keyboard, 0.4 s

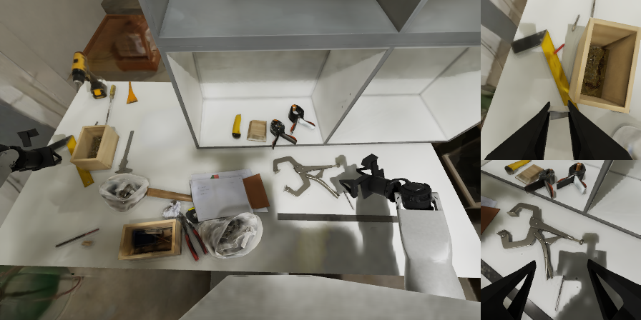R 415 683 290, -35 71 60, 87 0 50, 85. L -715 670 356, -14 88 45, 96 1 27, 28. Base. Head 0 62. Camera 798, 0 88 47, 100 0 0

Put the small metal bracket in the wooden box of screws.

L> d35 r7 w47 e6 x28
